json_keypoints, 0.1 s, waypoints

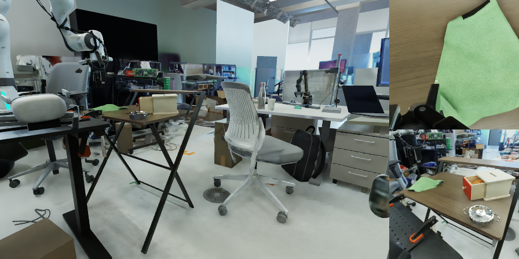R 493 227 152, -2 -2 -100, 1 100 -2, 88. Camera -14 -1219 202, 67 71 -24, 73 -69 0
{"arm": {"points": [495.9, 229.3, 271.8, 492.8, 173.1, 152.8, 494.1, 281.5, 150.9]}}

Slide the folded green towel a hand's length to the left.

{"arm": {"points": [490.4, 222.4, 285.0, 490.6, 167.3, 165.3, 489.8, 276.1, 164.8]}}
